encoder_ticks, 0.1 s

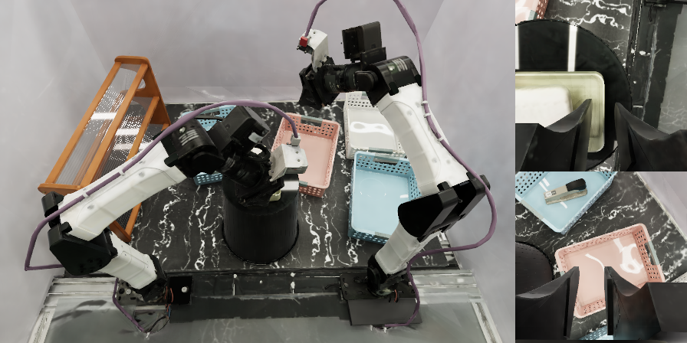R joints 20 94 114 -56 -23 -23, 375 -105 365, 56 62 -55, 79 -61 12, 27. L joints -61 83 99 -69 15 19, 127 1 298, 6 -63 -77, -99 -10 1, 21. Camera -199 21 864, 57 0 -82, -2 -100 -1
2273,3118,3349,1413,1787,1786,27,1350,2994,3171,1266,2220,2263,21

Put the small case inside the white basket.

2273,3118,3349,1413,1787,1786,26,1369,2999,3245,1194,2230,2274,22
